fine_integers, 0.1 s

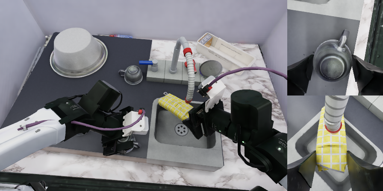R 250 -147 175, 66 54 -53, 63 -77 0, 58. L 194 68 109, -3 -61 -79, -100 -5 7, 71. Camera 3 1 695, 52 1 -85, 1 -100 0
24980,-14685,17467,-23453,-8315,-13042,5762,19449,6828,10907,18879,-17615,5746,7120

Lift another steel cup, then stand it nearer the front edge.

24988,-14681,17491,-23448,-8314,-13049,1643,20647,5689,10489,18735,-17752,6612,3040
